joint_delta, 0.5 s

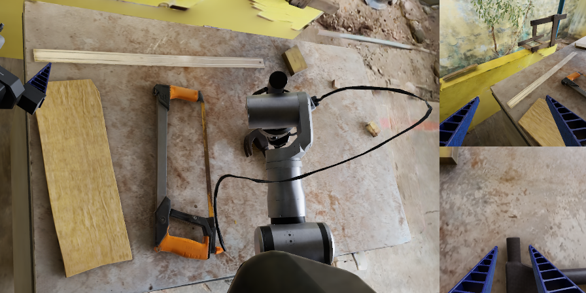R joints -67 -14 11 -49 7 87 -21, 589 -276 20, 39 -48 -78, -77 -63 0, 49. L joints 10 42 28 -136 59 48 93, 438 313 204, 92 -27 -27, -28 -96 -1, 103. Camera 66 238 861, 42 -38 -83, 15 -87 47

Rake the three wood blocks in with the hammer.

R494492497465493543486501
